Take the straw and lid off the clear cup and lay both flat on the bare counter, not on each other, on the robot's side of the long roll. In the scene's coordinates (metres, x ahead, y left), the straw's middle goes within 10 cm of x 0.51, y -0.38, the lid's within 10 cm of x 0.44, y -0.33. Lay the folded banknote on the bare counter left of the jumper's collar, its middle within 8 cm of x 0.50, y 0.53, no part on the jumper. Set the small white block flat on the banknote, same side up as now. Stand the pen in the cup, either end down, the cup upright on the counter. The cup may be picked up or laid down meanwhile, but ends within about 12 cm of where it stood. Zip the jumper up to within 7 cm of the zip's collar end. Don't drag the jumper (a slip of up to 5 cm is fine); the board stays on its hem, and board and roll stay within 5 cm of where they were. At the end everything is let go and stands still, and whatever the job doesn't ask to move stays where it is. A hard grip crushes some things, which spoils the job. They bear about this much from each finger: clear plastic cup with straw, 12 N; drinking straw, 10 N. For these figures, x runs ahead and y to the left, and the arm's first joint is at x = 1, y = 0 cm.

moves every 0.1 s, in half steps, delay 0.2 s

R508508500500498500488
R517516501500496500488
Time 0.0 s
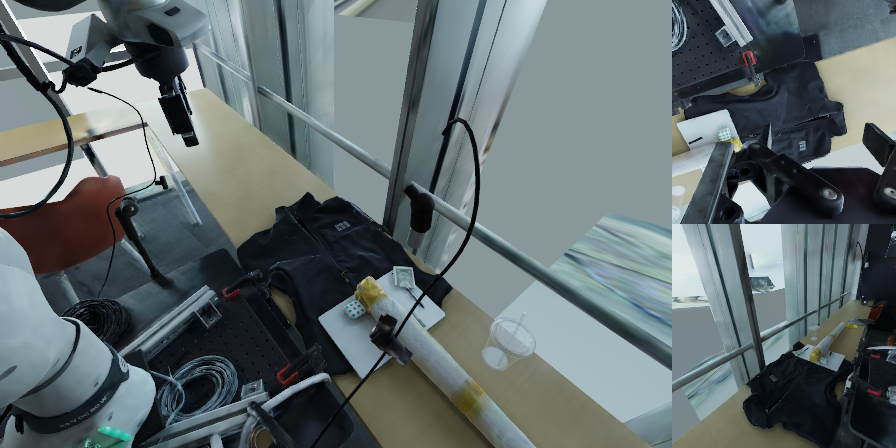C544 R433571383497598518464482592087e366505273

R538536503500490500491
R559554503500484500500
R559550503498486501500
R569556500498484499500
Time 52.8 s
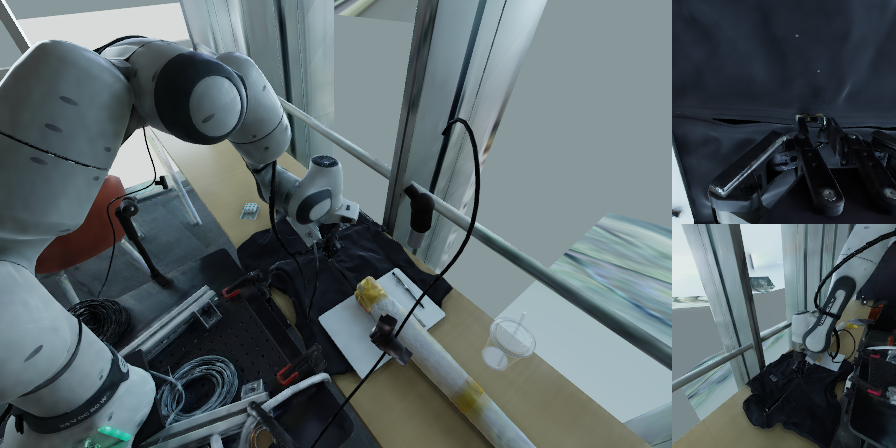C544 R492691416500600502445499583024e443540357

R463508578
R459508581
R465508573
R463506578
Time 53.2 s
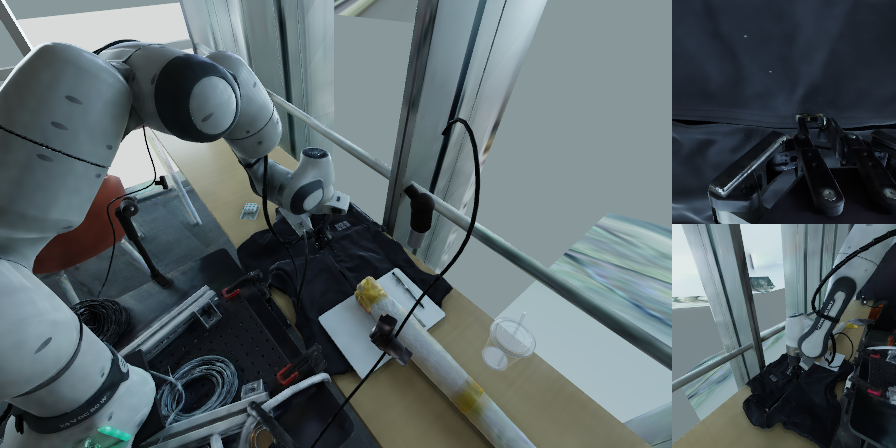C544 R485691426500600502445498583024e439542360

R459506581
R465506573
R461506578
R457506581
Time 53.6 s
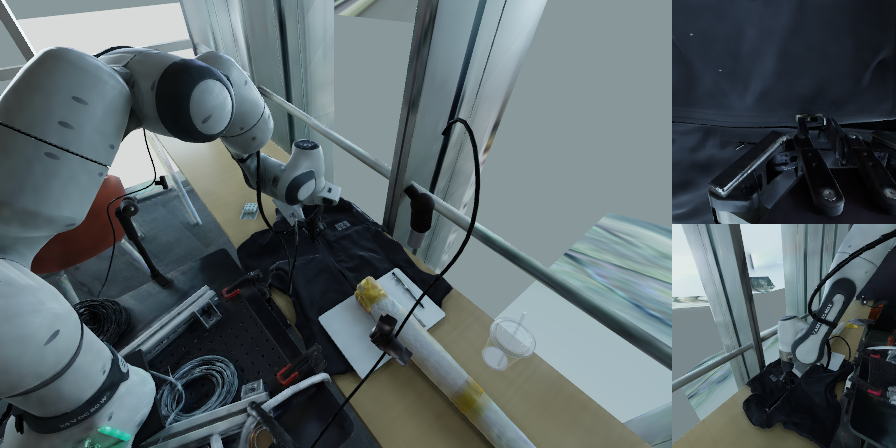C544 R478691438499600502445498583024e435545364

R463506573
R460506576
R457508581
R463508571
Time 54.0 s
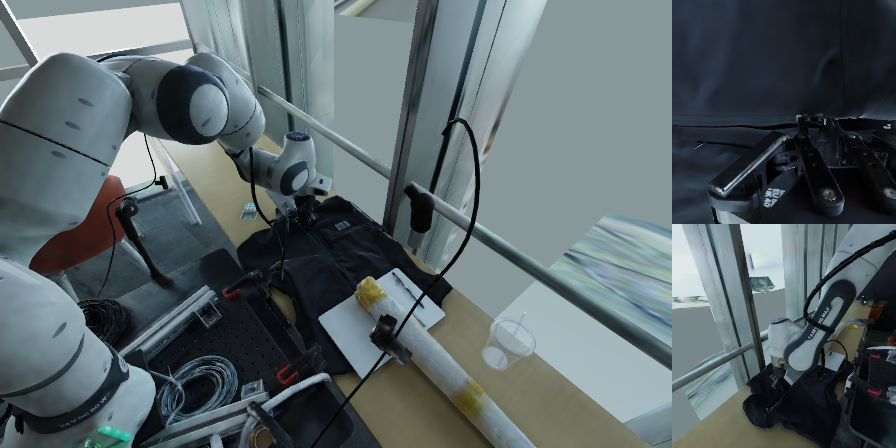C544 R472691448499600502445498583024e432549367

R459508575495502497490
R461510572495502497490
R464510569495502497490
R474510554495502497490
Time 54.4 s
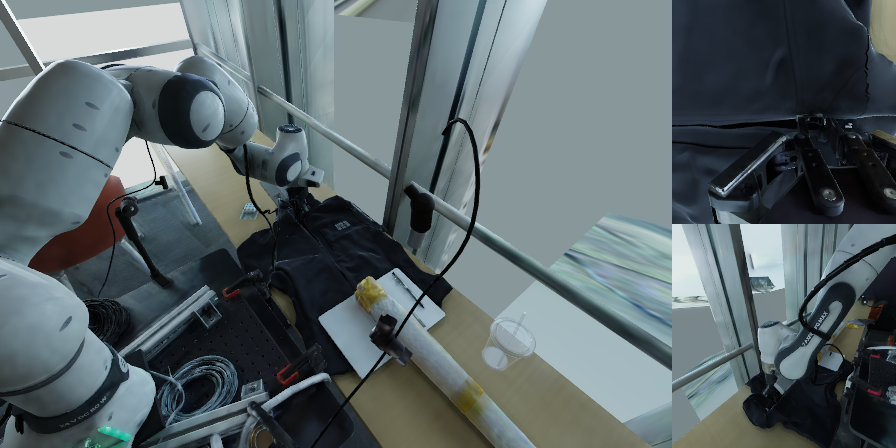C544 R466690456499600502445498583024e429552370

R478512546495502497490
R483512541495502497490
R484512536495502497490
R483512534
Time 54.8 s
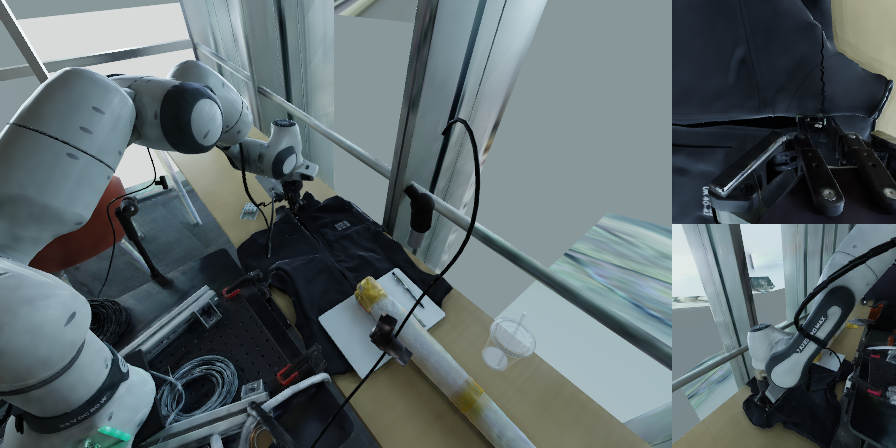C544 R462690463499600502445498583024e426556372

R484512530
R486512525
R488510524
R488510522
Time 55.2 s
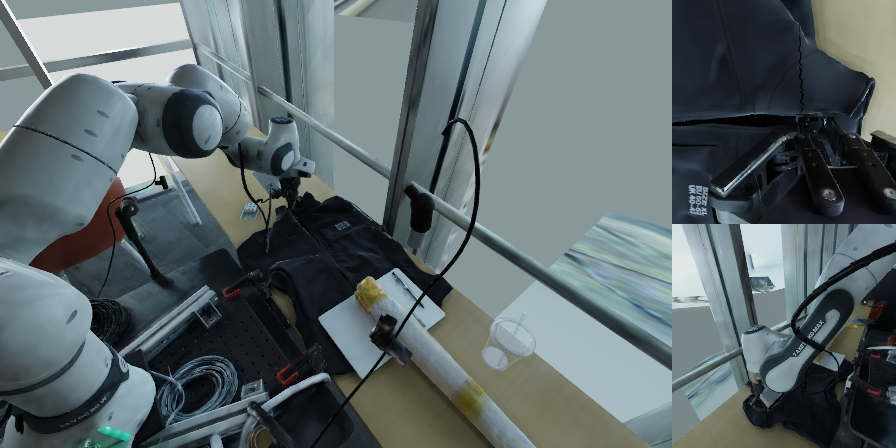C544 R460690466499600502445498583024e425559373

R488510522
R489512518
R491512513
R495512510
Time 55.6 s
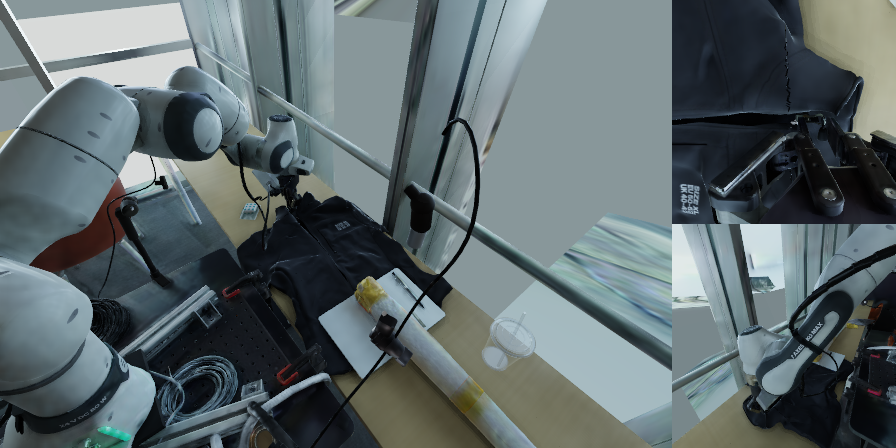C544 R459690469499600502445498583024e425560373

R496512507
R497512505
R497512505
R497510503
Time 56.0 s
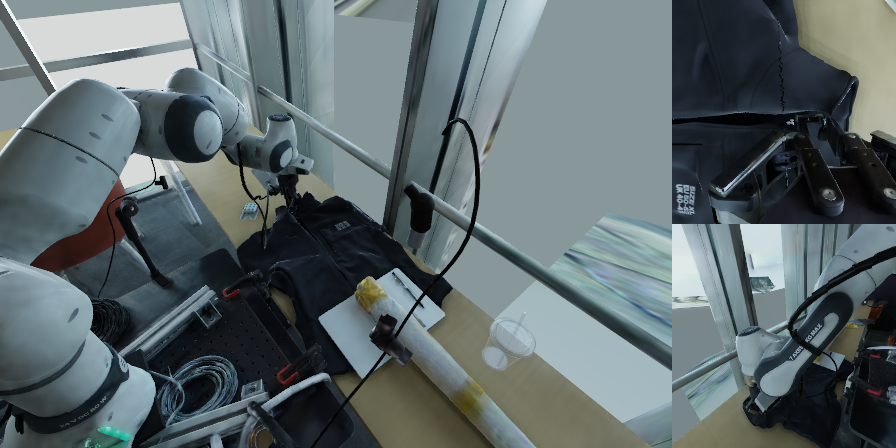C544 R459690470499600502445498583024e424562374

R498508501
R500504500
R501502498
R501500496
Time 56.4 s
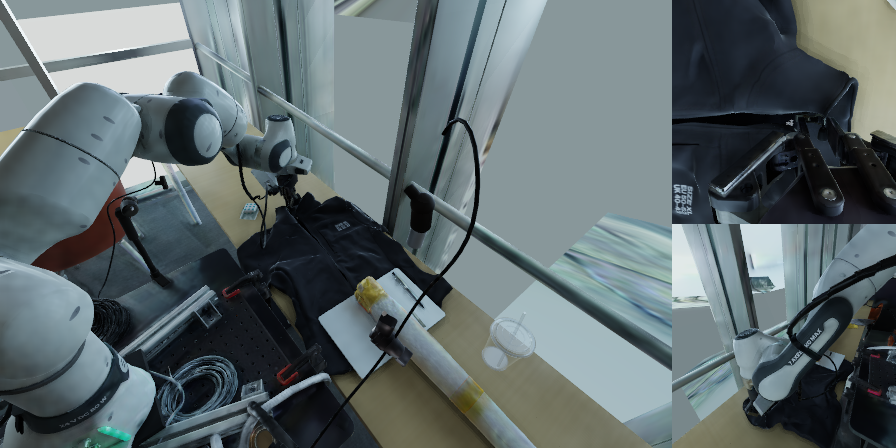C544 R458691470500600501445500583024e423563374

R501500496
R501500496
R501500496
R501500496
R501500496
R501500496
R501500496
R501500496
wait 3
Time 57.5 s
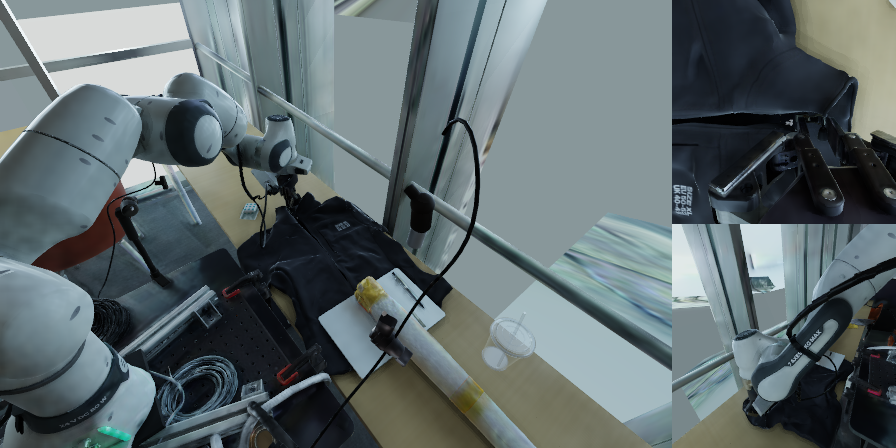C544 R458691470500600500445500584024e423564375

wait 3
R499498498500500500516
R499496498500500500516
R500484500500500500516
R501472502500494500508
R506442498502494499500
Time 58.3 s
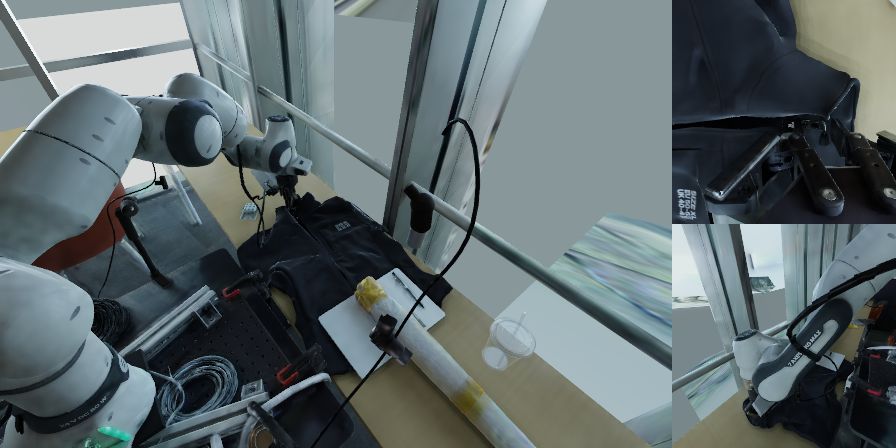C544 R458692469500600499448501585040e423563374

R511414495
R532398474501500496500
R547394455498504492500
R560414436497506490500
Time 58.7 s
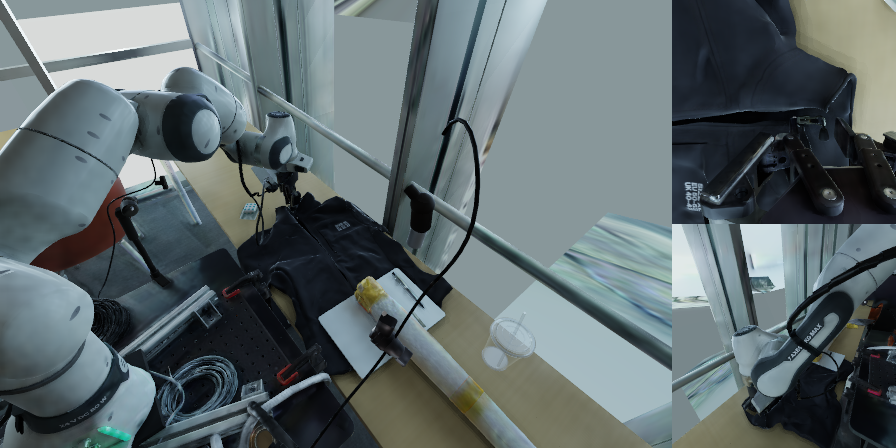C544 R460685469501600500449501586040e424559373

R566438426495506489500
R565458424497508488500
R544474445500504492500
R544476452502502491500
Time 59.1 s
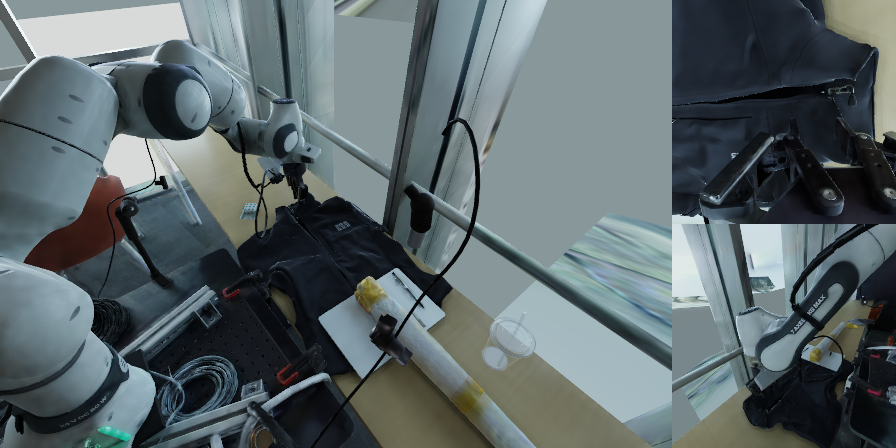C544 R472676458506600495457507590040e424548370

R550476456503502489500
R561472453502504487500
R551474466503502489500
R552472464505502488500
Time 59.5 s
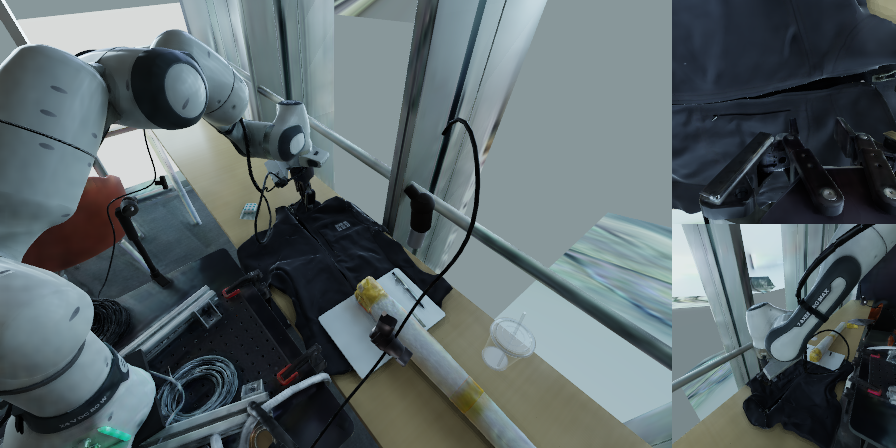C544 R478675450509599492463510592040e425544368

R556472463505502488500
R564472456504504486500
R551474468505502488500
R553474468505502488500
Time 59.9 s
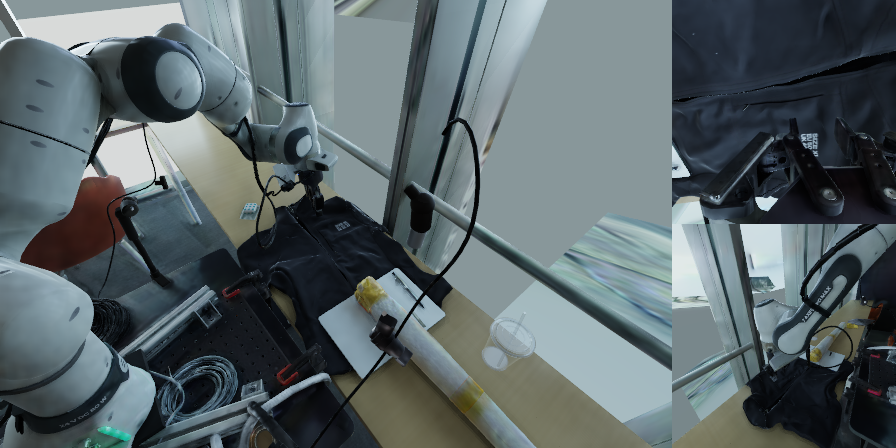C544 R487673442513599490470514594040e426541366

R554474465503502489500
R563472458502504487500
R552474470503500489500
R554474470505500488500
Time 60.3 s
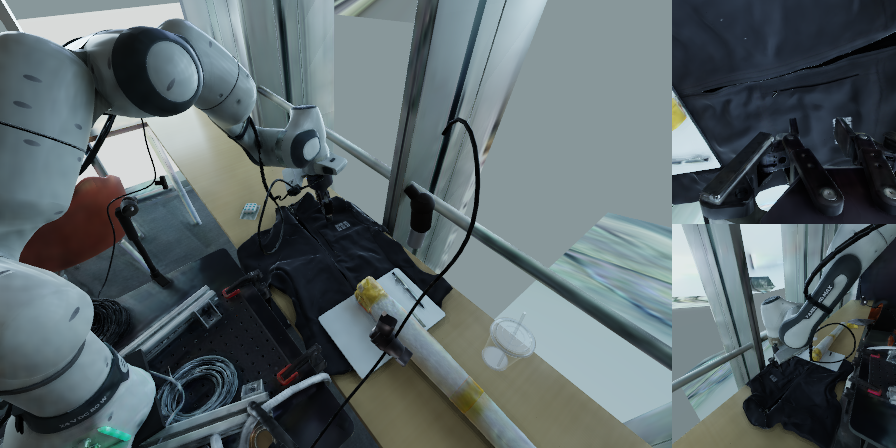C544 R496671433517598487477517596040e427538365

R557474468505502488500
R566472462504504486500
R553474474503500489500
R555474473503500489500
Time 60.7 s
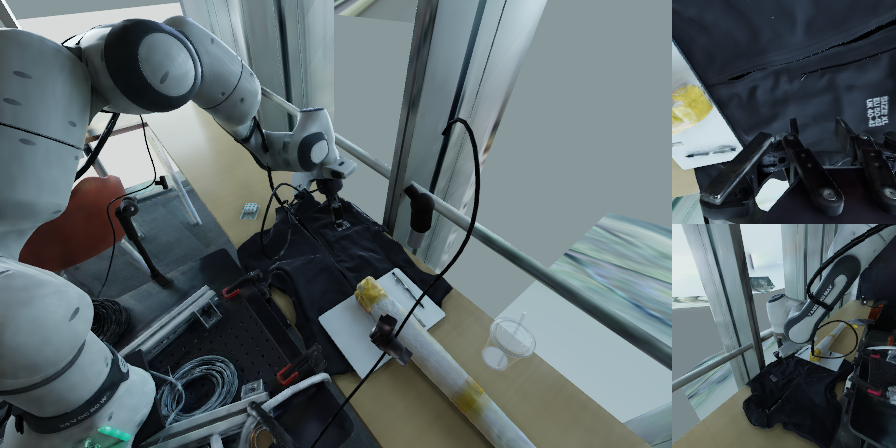C544 R504669425521597484485519597040e428537363

R556474471503500489500
R565474464504502486500
R553476476505498488500
R557476473503500489500
